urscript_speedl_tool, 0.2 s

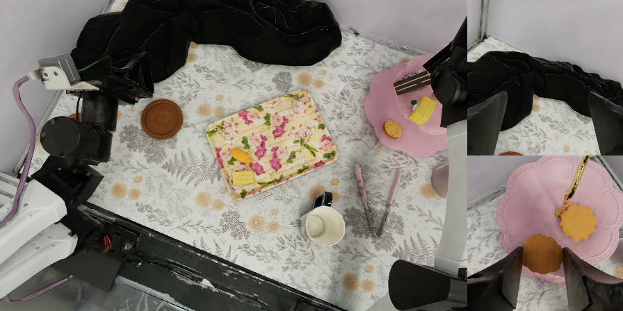R 417 515 271, 67 55 50, 60 -1 -80, 42. L -205 507 293, 11 -10 99, 91 -39 -14, 86. Camera 765, 0 98 21, 100 0 0

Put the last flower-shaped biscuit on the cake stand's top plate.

speedl(in_tool([0.002, 0.002, -0.002, -0.02, -0.02, 0.01]), a=5) # right
rq_move(82) # right
speedl(in_tool([0.000, 0.000, 0.000, 0.00, 0.00, 0.00]), a=5) # left
rq_move(0) # left
